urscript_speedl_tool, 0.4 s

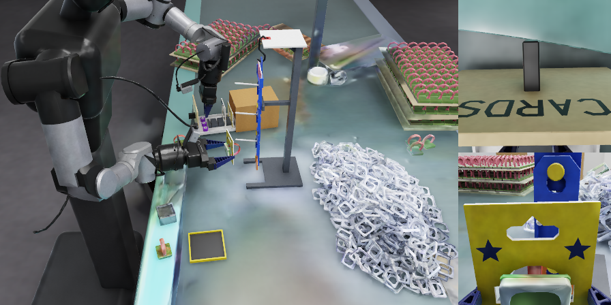R -9 845 1052, 95 1 30, 30 0 -95, 73. L -102 897 1350, -19 98 -4, -19 1 98, 26. Camera 962, -1 63 78, 100 1 0

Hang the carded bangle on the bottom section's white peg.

speedl(in_tool([-0.008, 0.013, 0.054, -0.08, -0.04, 0.00]), a=5) # right
rq_move(106) # right
speedl(in_tool([0.000, 0.000, 0.000, 0.00, 0.00, 0.00]), a=5) # left
rq_move(193) # left
